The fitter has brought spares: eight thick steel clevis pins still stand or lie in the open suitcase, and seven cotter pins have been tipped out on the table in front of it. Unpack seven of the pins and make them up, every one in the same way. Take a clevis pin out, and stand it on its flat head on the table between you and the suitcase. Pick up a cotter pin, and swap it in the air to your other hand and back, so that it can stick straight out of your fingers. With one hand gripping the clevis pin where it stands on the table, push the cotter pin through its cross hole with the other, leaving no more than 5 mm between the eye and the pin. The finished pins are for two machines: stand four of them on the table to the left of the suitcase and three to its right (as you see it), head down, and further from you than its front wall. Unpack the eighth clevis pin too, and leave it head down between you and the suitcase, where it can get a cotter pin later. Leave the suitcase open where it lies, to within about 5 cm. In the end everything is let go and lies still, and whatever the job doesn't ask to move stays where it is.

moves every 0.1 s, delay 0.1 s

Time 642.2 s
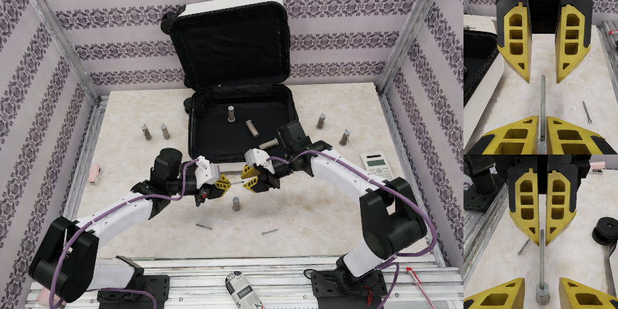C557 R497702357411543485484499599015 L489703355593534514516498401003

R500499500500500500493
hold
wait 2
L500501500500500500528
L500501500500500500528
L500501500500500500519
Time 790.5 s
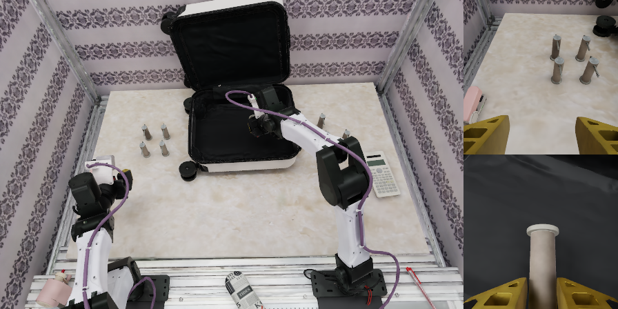C557 R512718423476577559592499540019 L403706371497544590600498504046

R496427497502508502490
R499443481495510501490
R502461472489511501490
R503488463483512502490
R503506459479512504490
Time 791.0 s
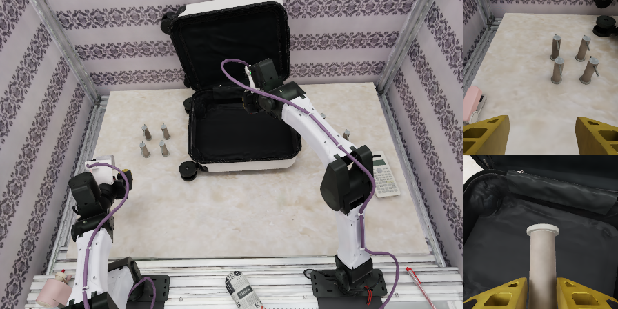C557 R508688421476573564595503531019 L403706371497544590600498504046

R502517456478513506490
R499518456478513508490
R495512456480513511490
R493511455480513512490
R491515453479512513490
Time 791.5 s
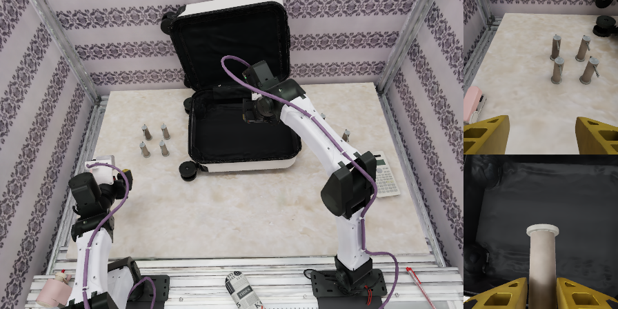C557 R508688405479584550598516514019 L403706371497544590600498504046

R491521452476512512490
R491526452475512512490
R491527452474512511490
R491526451474512511490
R491524450474511512490
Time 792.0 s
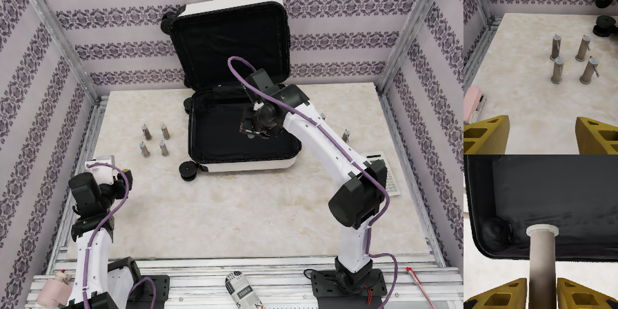C557 R505688389472589536595532493019 L403706371497544590600498504046

R490523449475511512490
R490522449474511512490
R489522450474511512490
R489523451473511512490
R489529455472511511490
